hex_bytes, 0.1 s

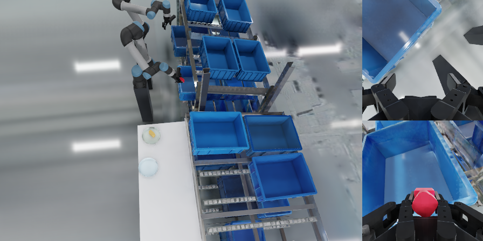R 15 2039 1519, 60 80 6, -13 17 -98, 29. L -136 1941 2154, 0 100 1, -61 1 -79, 85. Camera 2244, 0 89 46, 100 0 0

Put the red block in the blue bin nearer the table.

80A7D68B680080C7F3FFF800800800800800800005
